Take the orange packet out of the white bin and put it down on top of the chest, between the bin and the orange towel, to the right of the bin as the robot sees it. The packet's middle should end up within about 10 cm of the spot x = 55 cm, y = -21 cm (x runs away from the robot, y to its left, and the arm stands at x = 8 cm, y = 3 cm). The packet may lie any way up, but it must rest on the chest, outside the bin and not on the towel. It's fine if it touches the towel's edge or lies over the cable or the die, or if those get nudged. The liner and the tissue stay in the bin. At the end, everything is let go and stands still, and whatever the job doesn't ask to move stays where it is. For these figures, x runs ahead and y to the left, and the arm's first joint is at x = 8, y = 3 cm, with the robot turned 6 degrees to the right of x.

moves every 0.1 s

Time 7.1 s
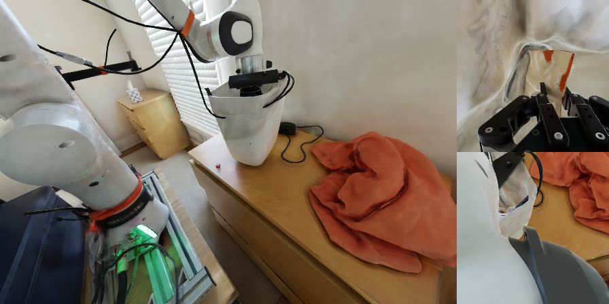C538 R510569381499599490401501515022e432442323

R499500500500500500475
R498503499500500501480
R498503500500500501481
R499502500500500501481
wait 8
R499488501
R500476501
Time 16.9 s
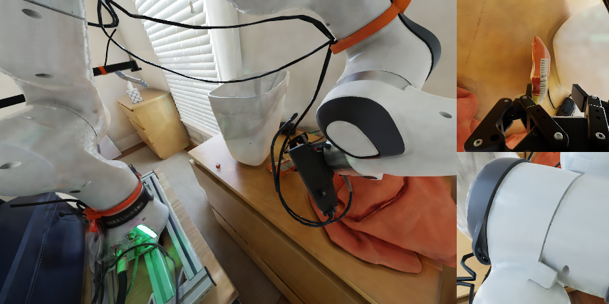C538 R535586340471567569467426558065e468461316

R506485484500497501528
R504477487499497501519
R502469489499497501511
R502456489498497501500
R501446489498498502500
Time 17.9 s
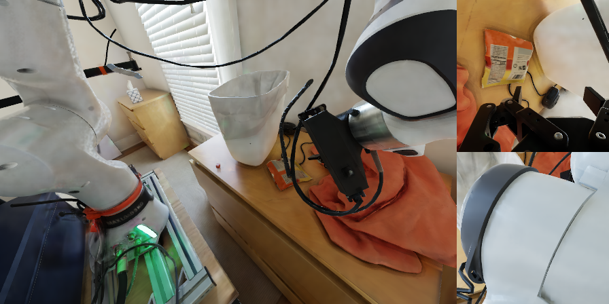C538 R538567336471566569466426558089e461455312

R495505495499497502500
R497505495
R499504496
R501503498
R503501499
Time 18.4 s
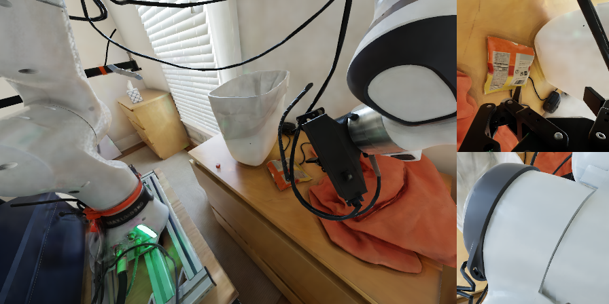C538 R537568335468566568467425558089e462455312

R503500500
R503500500
R501500501
hold
hold
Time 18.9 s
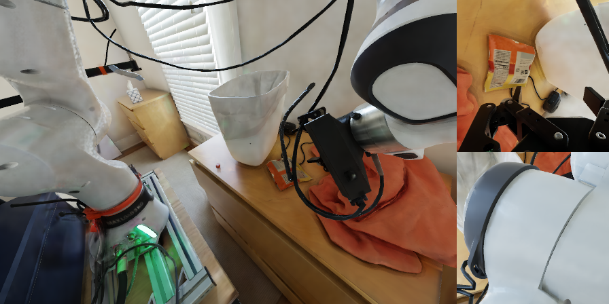C538 R537568335468567568466425557089e463456313

hold
hold
hold
hold
hold
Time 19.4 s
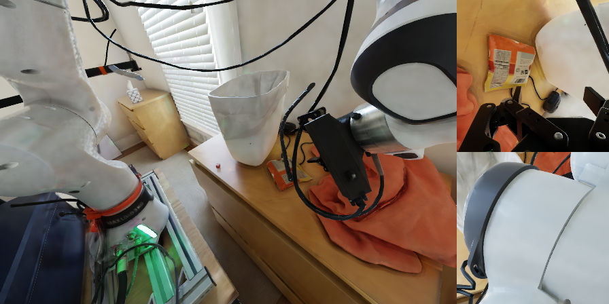C538 R537568335468567568466426557089e463456313

hold
hold
hold
hold
hold
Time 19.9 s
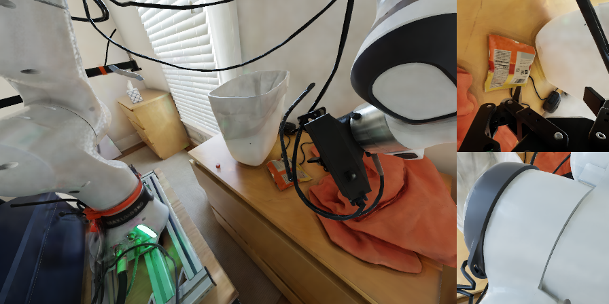C538 R537568335468567568466426557089e463456313

hold
hold
hold
hold
hold
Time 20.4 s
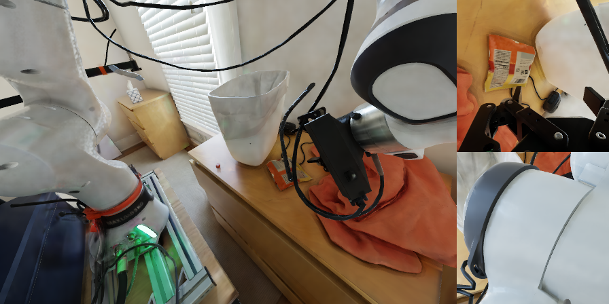C538 R537568335468567568466426557089e463456313

done
